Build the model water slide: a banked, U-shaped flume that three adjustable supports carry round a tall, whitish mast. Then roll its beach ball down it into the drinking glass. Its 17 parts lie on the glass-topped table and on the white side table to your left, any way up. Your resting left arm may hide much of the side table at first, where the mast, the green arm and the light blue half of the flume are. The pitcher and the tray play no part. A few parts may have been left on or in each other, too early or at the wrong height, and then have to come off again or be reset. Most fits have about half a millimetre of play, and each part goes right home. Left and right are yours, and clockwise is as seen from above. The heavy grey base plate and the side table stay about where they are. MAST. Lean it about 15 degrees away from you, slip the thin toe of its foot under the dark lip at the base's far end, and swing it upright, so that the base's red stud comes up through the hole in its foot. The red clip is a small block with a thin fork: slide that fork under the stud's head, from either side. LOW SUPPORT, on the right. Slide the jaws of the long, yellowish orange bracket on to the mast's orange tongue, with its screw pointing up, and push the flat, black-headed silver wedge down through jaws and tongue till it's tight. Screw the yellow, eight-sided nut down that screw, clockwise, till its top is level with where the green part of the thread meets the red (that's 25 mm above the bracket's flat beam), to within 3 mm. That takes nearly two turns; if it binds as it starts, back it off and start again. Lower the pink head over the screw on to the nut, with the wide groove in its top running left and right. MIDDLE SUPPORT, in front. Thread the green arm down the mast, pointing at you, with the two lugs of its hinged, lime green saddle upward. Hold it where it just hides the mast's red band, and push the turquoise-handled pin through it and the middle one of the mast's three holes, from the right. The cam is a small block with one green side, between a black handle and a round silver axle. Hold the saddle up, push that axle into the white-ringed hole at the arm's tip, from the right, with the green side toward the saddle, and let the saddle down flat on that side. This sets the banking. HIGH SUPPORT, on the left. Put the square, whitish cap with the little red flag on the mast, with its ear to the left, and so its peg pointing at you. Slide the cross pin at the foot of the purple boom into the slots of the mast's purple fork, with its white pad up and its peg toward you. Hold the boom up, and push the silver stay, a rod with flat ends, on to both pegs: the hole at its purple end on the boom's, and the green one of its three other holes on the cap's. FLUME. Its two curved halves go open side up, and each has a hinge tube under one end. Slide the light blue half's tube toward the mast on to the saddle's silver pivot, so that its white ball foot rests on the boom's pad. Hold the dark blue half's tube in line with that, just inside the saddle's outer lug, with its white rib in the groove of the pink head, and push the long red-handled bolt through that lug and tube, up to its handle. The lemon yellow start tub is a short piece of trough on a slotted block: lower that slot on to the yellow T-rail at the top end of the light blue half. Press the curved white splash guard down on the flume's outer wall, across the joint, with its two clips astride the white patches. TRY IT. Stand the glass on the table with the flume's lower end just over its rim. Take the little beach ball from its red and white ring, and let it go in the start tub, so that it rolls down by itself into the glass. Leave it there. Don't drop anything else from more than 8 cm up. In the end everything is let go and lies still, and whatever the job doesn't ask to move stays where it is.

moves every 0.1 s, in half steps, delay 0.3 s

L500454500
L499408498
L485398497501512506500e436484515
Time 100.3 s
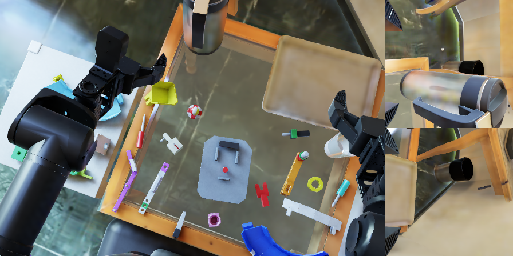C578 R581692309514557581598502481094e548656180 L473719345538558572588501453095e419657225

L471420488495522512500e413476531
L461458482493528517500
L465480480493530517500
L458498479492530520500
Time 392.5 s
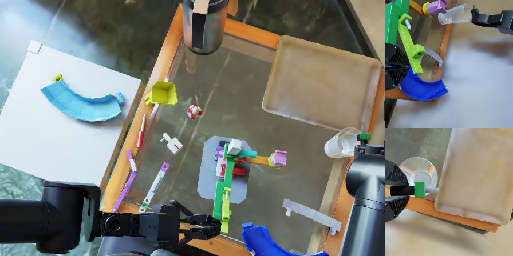C578 R595736286505596527600496496015e553656205 L513733244590543494494500400000e398647248

R493498508500498500490e502500504
R471492531502490504490e505498511
R442484561506476508490e513494520
R419474582508466512490e522490529
R401470587506458512490e528486537
R384468585505450513490e532482544
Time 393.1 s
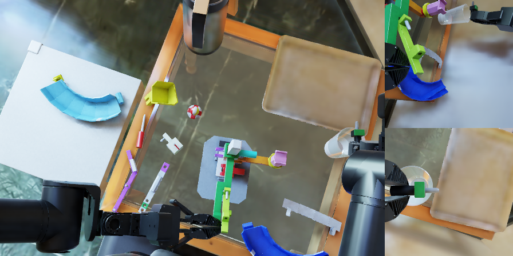C578 R590736290500596528600499501015e554655207 L513733244590543494494500400000e398647248

R374470565502444513490e534478548
R375476542497442513490e535476547
R385484512490442512490e538472548
R407494485486444507490e540468547
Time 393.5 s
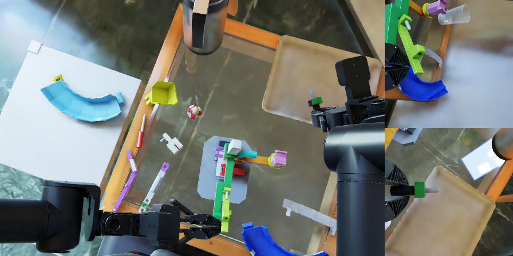C578 R565730307480593529594510533015e559652215 L513733244590543494494500400000e398647248

R433504462481448503490e541466544
R462510443476452501490e539464541
R490514433474458498490e539464536
R514516427473466496490e538466530
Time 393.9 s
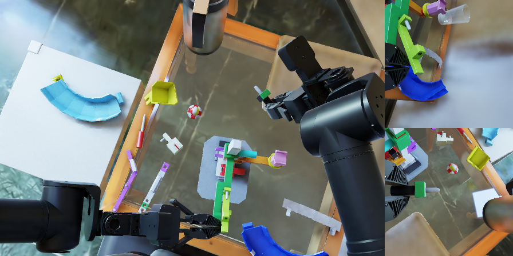C578 R540727308461592510571523566015e565647224 L513733244590543494494500400000e398647248

R530514428474472493490e535468525
R543510435476478492490e531470520
R544508446478484493490e525476514
R542506460484490495490e521482510
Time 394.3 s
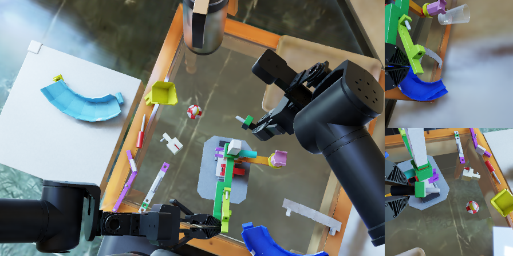C578 R535729294461590481550538578015e572640231 L513733244590543494494500400000e398647248

R530502476491494496490e515488503
R521500489e509494500
R512500496
R512500496
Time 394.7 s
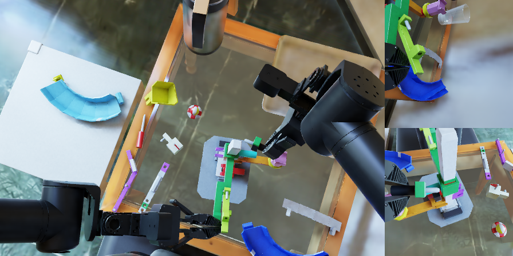C578 R541731285466588466542546578015e576636234 L513733244590543494494500400000e398647248

R512500496
R510500497
R510500497
R508500498
R506500499
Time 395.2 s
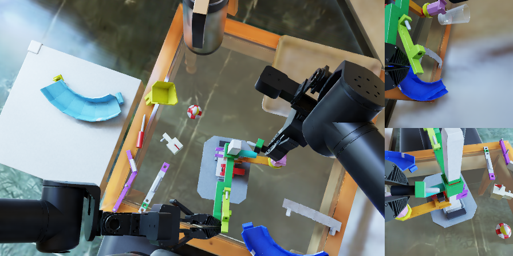C578 R542731284467588465542547578015e576636234 L513733244590543494494500400000e398647248

hold
hold
R501492475488506508490e506496499
R494472431464516523490e518492495
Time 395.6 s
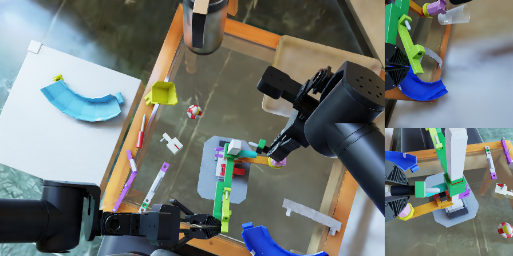C578 R543731284467588465542547578015e577635234 L513733244590543494494500400000e398647248

R498466427460518523490e518490495
R503484467480510510490e509494500
R502498495
hold
hold
